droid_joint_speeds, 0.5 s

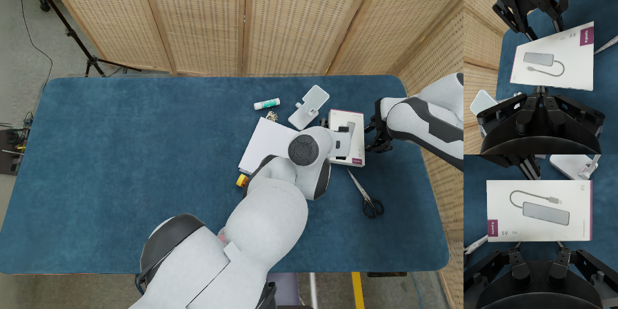R joints -58 46 40 -99 -20 132 -138, 614 -469 59, 3 23 -97, 99 -16 -1, 60. L joints -48 58 2 -81 -35 180 42, 623 -330 65, 47 -47 -75, -85 1 -53, 1. Camera 245 -13 868, 36 0 -93, 0 -100 0

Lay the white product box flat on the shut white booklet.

[-0.18, -0.32, 0.10, -0.58, 0.09, 0.32, 0.19, 0.30, 0.50, -0.25, -0.61, -0.54, 0.07, 0.28, 0.43, 1.00]
